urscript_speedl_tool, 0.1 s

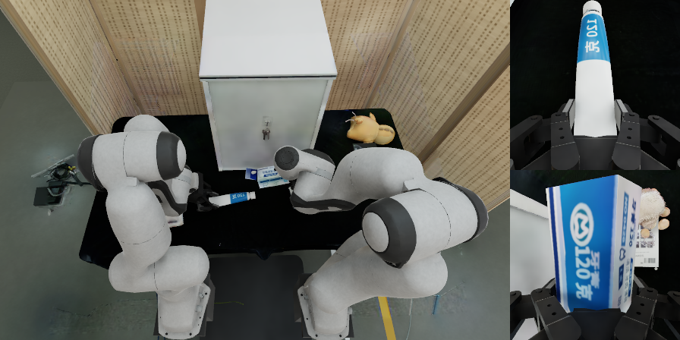R 150 1008 596, 17 91 39, 16 36 -92, 69. L -162 1158 551, 65 76 7, 10 0 -99, 45. Camera 1182, 1 86 52, 100 -1 0

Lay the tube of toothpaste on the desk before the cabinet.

speedl(in_tool([0.010, -0.009, -0.044, 0.03, 0.01, -0.01]), a=5) # right
rq_move(49) # right
speedl(in_tool([0.000, 0.000, 0.000, 0.00, -0.09, -0.02]), a=5) # left
rq_move(165) # left
